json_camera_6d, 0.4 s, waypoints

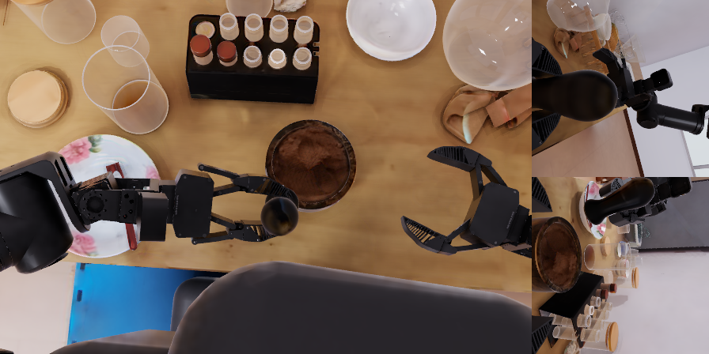R 194 7 743, -90 -39 18, 42 -90 14, 94. L 21 43 713, 98 8 20, -11 99 13, 35. Camera 893, 0 -15 -99
{"right": {"position": [0.194, 0.007, 0.743], "rotation": [-0.109, -0.202, -0.973, 0.416, -0.899, 0.140], "gripper": 0.094}, "left": {"position": [0.021, 0.043, 0.713], "rotation": [0.192, 0.147, -0.970, -0.107, 0.986, 0.128], "gripper": 0.035}}

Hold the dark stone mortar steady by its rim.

{"right": {"position": [0.194, 0.007, 0.743], "rotation": [-0.107, -0.202, -0.973, 0.415, -0.899, 0.141], "gripper": 0.094}, "left": {"position": [0.000, 0.079, 0.782], "rotation": [0.246, -0.059, -0.968, -0.333, 0.932, -0.142], "gripper": 0.000}}
